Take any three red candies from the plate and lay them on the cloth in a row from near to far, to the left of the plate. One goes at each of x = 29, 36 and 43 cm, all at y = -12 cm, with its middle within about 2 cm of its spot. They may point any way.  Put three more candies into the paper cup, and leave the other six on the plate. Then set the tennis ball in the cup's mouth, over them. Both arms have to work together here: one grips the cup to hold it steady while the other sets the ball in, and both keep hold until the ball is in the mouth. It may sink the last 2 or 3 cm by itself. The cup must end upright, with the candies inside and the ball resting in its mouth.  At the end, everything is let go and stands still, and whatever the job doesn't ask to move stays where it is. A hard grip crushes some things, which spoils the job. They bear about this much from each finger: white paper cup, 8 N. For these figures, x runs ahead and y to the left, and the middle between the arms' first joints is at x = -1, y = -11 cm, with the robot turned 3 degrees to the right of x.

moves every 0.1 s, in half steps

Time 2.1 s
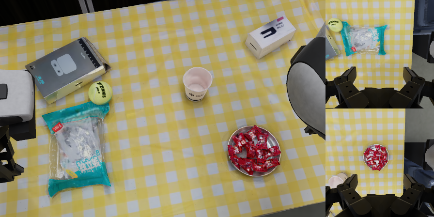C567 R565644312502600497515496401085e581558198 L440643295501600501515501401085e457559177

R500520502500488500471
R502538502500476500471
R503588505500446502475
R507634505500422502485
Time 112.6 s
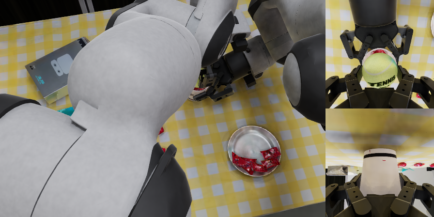C567 R521709358412537471531500405065e568591302 L525694359499600498524498403061e481575265

L500524502
L500524500
L500520500
L500516500
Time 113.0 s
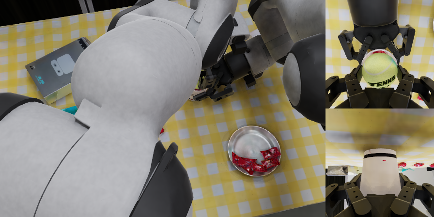C567 R521709358412537471531500405065e568591302 L525696359499600498524498403061e482576266

L500512500
L498510500
L498508498502502498515
L498506498502502498515
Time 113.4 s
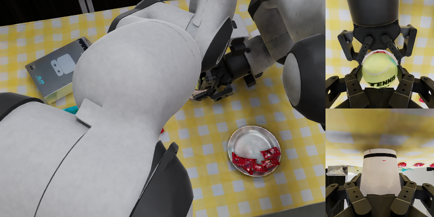C567 R521709358412537471531500405065e568591302 L525697359499600500524500403064e482576266

L500502498500502498515
L500500498500502498509
hold
hold
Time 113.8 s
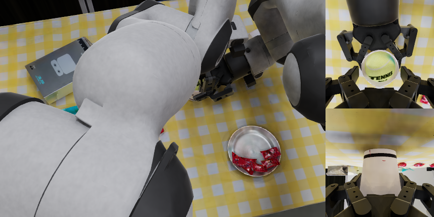C567 R521709358412537471531500405065e568591302 L525698359500600500523500403076e482576266

L500496498
L500496498
L500496498
L500496498
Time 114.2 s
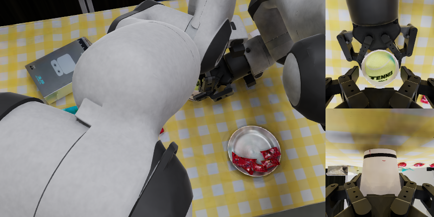C567 R521709358412537471531500405065e568591302 L525698359500600500523500403076e482576266

L500496498
L500498498
hold
hold
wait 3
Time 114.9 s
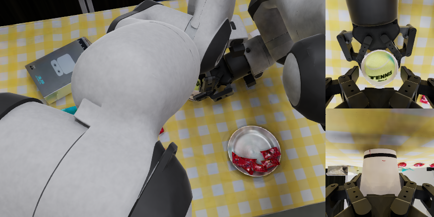C567 R521709358412537471531500405065e568591302 L525697359500600500523500403076e481576265

R500500500500500500521 L500482500
R500500500500500500521 L500466500
R519496506500500500517 L496440497
R536486515502500500508 L491420494
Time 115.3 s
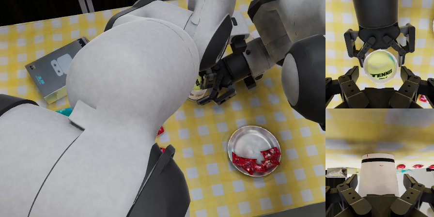C567 R522710357412538471531499405085e568592303 L526693360501600501523501403076e480574264

R566476529 L470408486
R587470535 L451402479
R597446537 L443418477
R599428537499500506500 L442436475
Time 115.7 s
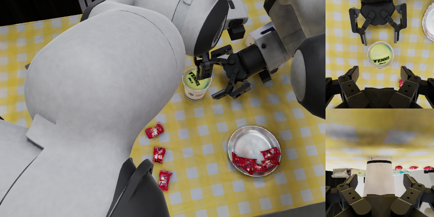C567 R534708361413540472531500405085e572592303 L521679359502600501523500403076e476568259

R582420532499500506500 L457464480
R563418524497498506500 L472486485497500506500
R532432512495498505500 L484500489497500506500
R511448504495498503500 L489504494497500506500
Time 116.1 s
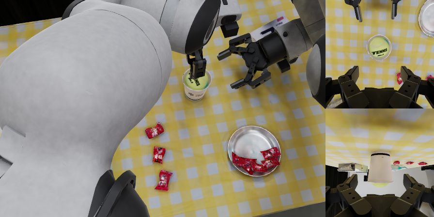C567 R544702365412539472531502405085e576592303 L518676357503600501523500403076e473565256

R500460500 L491504496497500506500
R498466498 L492502499499500506500
R498466498 L494500501
R496466497 L493500503
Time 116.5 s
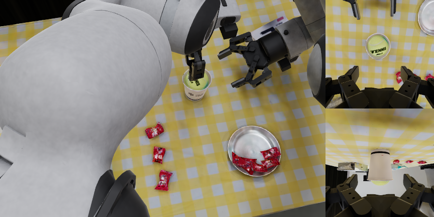C567 R544701365412539471532501405085e577591303 L517676356502600500523499403076e474565256

R498470500 L495500503
R500476500
R500486500
R500494498 L504498503
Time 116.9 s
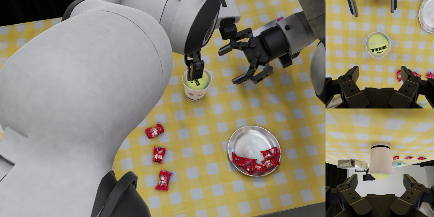C567 R543697366413538470532500405085e577590302 L517676356500600500522500403076e474565255

R501502496 L504498503
R501504496 L502500502
R501504496 L501500504
R499504496 L501500504
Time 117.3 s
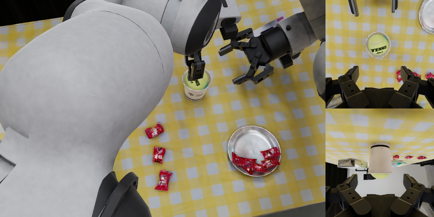C567 R544697365412538470532500405085e577590302 L517676356500600500523500403076e474565255

R498504498
hold
hold
hold
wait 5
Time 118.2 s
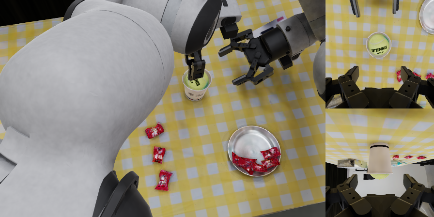C567 R543697365412537470532499405085e577590302 L517676356500600500523500403076e474565256

hold
hold
hold
hold
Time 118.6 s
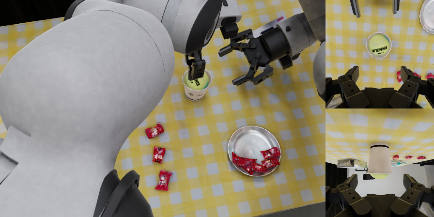C567 R543697365412537470532500405085e577590302 L517676356500600500523500403076e474565256

hold
hold
hold
hold
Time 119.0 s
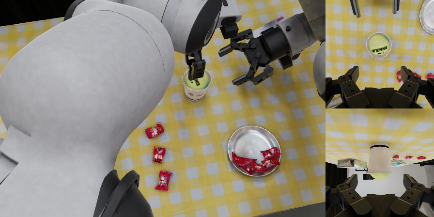C567 R543697365412537470532500405085e577590302 L517676356500600500523500403076e474565256

done
